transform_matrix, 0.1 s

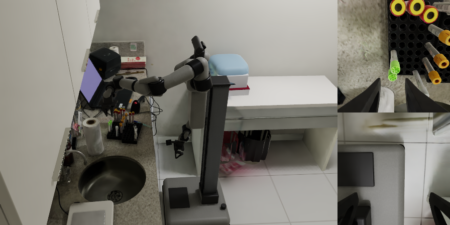R 135 -187 -426, 30 0 -95, 0 -100 0, 89. L 566 60 130, 1 5 -100, -98 20 0, 30. Base. Camera 321 1656 1224, -6 -82 -56, -100 7 0
right matrix: 0.953 -0.001 0.304 0.135 0.000 -1.000 -0.001 -0.187 0.304 0.001 -0.953 -0.426; gripper: 0.089
left matrix: -0.200 -0.980 0.010 0.566 -0.979 0.200 0.046 0.060 -0.047 -0.001 -0.999 0.130; gripper: 0.030
base: 0.000 0.000 0.000

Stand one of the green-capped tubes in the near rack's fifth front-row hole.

right matrix: 0.953 -0.001 0.303 0.134 0.000 -1.000 -0.001 -0.187 0.303 0.001 -0.953 -0.426
left matrix: -0.203 -0.979 0.010 0.566 -0.978 0.203 0.050 0.059 -0.051 0.000 -0.999 0.120; gripper: 0.031
